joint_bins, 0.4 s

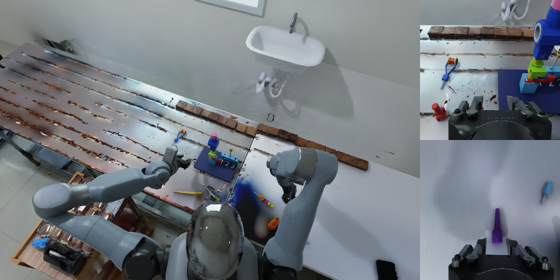R joints -103 -79 28 106 -90 37 36, 346 -379 27, -24 -37 -90, -87 50 3, 34. L joints 117 26 -83 -128 -123 21 -39, 506 152 131, 66 -26 -71, -36 -93 0, 43. Camera -125 12 1229, 56 2 -83, 7 -100 2

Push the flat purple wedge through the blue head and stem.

124 126 124 128 132 123 123 83 128 128 128 128 128 128 128 108
